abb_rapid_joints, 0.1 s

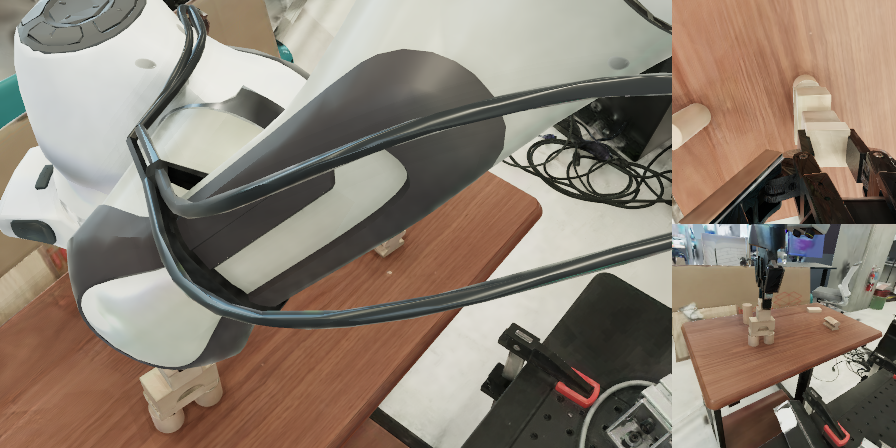R joints 4 16 12 -125 -6 141 -58, 539 156 121, 0 0 -100, -98 21 0, 29. Camera 199 333 749, 41 -45 -79, -74 -67 0
MoveAbsJ [4.1,15.6,12.1,-125.0,-6.1,140.8,-58.0], vmax, fine, tool0;
g_MoveTo 29.4;

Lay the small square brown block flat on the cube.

MoveAbsJ [4.2,16.0,12.2,-124.6,-5.9,140.8,-57.9], vmax, fine, tool0;
g_MoveTo 0.0;
